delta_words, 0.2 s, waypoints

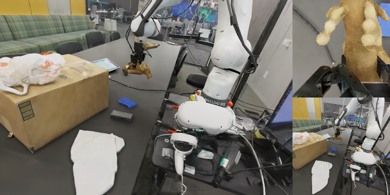R -11 363 1030, 0 100 -1, -60 -1 -80, 46. Camera 602, 8 51 86, 99 -15 0

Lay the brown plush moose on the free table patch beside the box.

R right 2 down 87 away 3 ccw 3 close 39
